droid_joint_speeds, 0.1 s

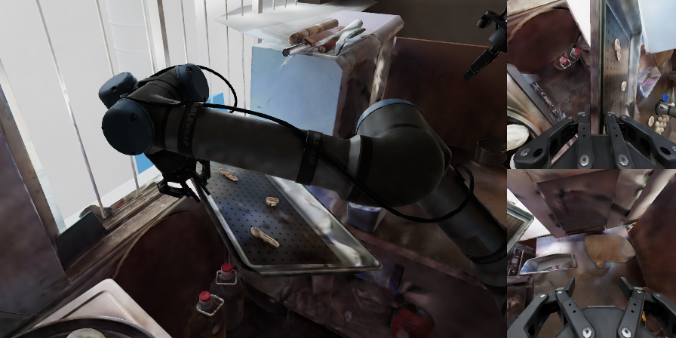R joints -73 -55 -112 -78 83 16, 379 -376 366, 45 -1 -89, -2 -100 0, 88. L joints -59 -137 -34 -120 76 57, 701 498 207, -16 -42 -89, -35 -82 45, 25. Camera 165 899 684, 57 -63 -53, -74 -67 0

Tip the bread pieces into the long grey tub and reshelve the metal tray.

[0.00, 0.00, 0.00, 0.00, 0.00, 0.00, 0.00, -0.02, 0.08, 0.09, -0.22, 0.44, 0.46, 1.00]
